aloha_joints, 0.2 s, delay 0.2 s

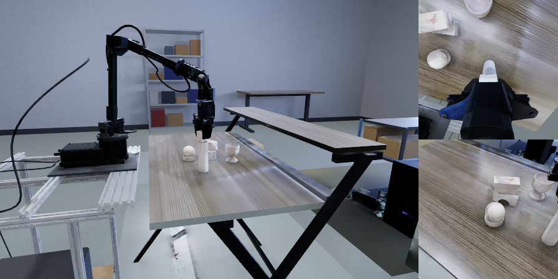R joints -27 6 17 1 67 -50, 273 -137 118, 0 -1 -100, 39 -92 1, 28. Camera 111 -864 283, 24 94 -24, 97 -24 0
[-0.471, 0.105, 0.298, 0.011, 1.165, -0.880, 0.50]

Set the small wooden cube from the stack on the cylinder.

[-0.477, 0.118, 0.297, 0.011, 1.154, -0.887, 1.00]
